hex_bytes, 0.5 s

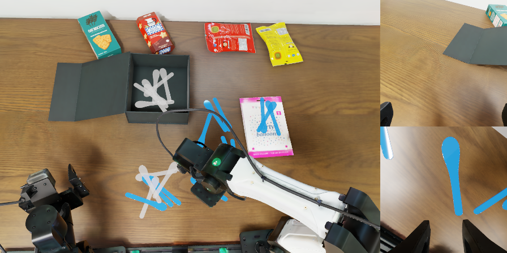R 111 834 132, 3 100 -2, 63 -1 77, 28. L -278 789 150, -34 39 85, 91 -8 40, 90. Camera 924, 6 94 34, 100 -7 0

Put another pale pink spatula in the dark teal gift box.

A935EC8148047F09B6AEE800800800800800800000
